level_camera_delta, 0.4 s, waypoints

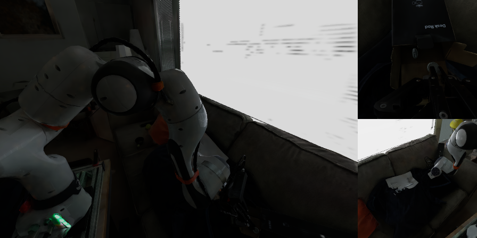R 265 628 309, 66 63 -41, -51 -2 -86, 8. Camera 969, -1 46 89, 100 2 0

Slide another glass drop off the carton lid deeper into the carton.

R500506501500500499501
